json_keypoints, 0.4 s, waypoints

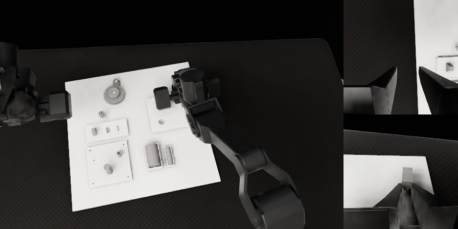R 610 -41 23, 82 19 -53, 23 -97 0, 9. L 456 312 125, 26 4 -97, 13 -99 0, 28. Camera 146 0 778, 43 -1 -90, -1 -100 1
{"right": {"points": [511.0, -64.3, 87.2, 606.4, -27.1, 23.0, 613.1, -55.4, 23.1]}, "left": {"points": [424.9, 307.7, 240.7, 458.9, 288.5, 124.7, 452.6, 336.1, 124.9]}}

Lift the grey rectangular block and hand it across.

{"right": {"points": [485.5, -53.0, 115.4, 582.3, -19.5, 52.0, 587.7, -38.7, 53.3]}, "left": {"points": [433.9, 279.2, 243.3, 467.6, 251.6, 128.9, 458.0, 298.2, 124.8]}}
